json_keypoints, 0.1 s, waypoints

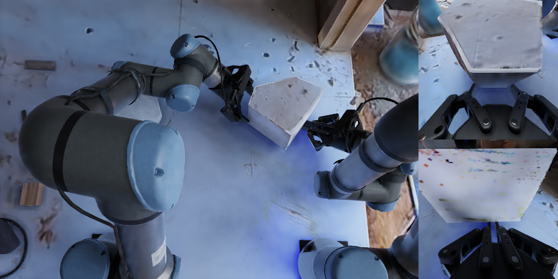R 412 -264 22, 48 67 -57, 81 -59 -1, 11. L 456 -95 37, -25 -65 -72, -94 33 3, 84. Camera 74 16 973, 29 2 -96, 3 -100 -1
{"right": {"points": [354.5, -344.4, 90.3, 399.5, -254.8, 22.6, 425.0, -273.3, 22.4]}, "left": {"points": [485.9, -17.3, 122.8, 406.6, -77.9, 38.2, 504.9, -112.7, 35.3]}}

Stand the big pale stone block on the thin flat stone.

{"right": {"points": [354.9, -342.0, 91.8, 399.6, -251.7, 24.7, 425.7, -270.4, 24.6]}, "left": {"points": [485.2, -17.3, 125.9, 410.7, -80.0, 41.2, 500.1, -111.7, 39.2]}}
